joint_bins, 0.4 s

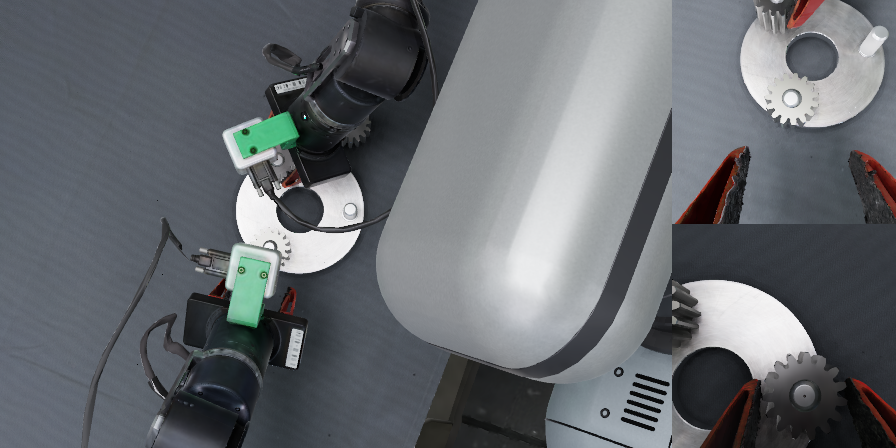R joints 4 146 -47 -62 -81 54, 329 -71 30, 34 31 -89, 69 -72 1, 42. L joints -10 136 -44 41 56 -13, 290 69 75, 9 -58 -81, -99 -15 0, 51. Camera 189 119 960, 6 -16 -99, -93 -36 0

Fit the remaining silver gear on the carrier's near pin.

128 128 129 126 127 129 144 128 128 128 128 128 128 143
